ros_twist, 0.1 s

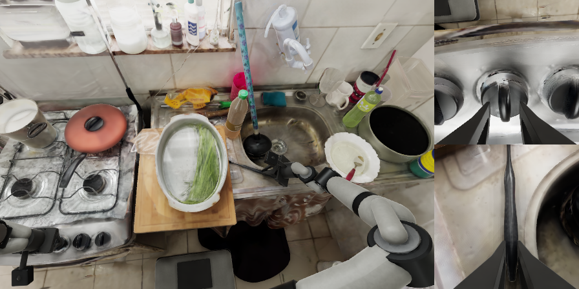R 429 -330 17, 28 58 -77, 90 -43 1, 11. L 267 411 14, 0 -1 -100, 8 100 -1, 28. Camera 160 -61 799, 46 -11 -88, -13 -99 6

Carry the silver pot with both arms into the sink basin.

right_twist: {linear: {x: -0.037, y: -0.065, z: 0.047}, angular: {x: 0.00, y: 0.00, z: 0.00}}
right_gripper: {position: 0.000}
left_twist: {linear: {x: 0.022, y: -0.009, z: 0.164}, angular: {x: -0.14, y: -0.14, z: 0.28}}
left_gripper: {position: 0.030}
